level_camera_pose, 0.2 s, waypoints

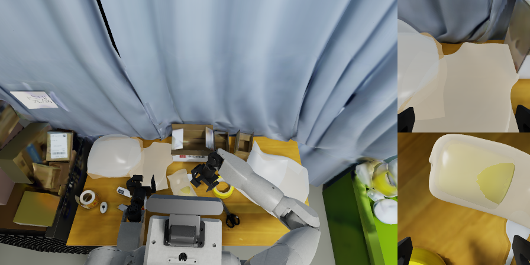R 22 1280 440, -34 90 -29, -71 -4 70, 89. L -261 1256 466, 4 37 93, 100 -1 -4, 89. Camera 1398, 1 87 50, 100 -1 0
R505820360466590471429496570089 L435814366504537593600499496089

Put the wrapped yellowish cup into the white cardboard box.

R495820366487596474406496534089
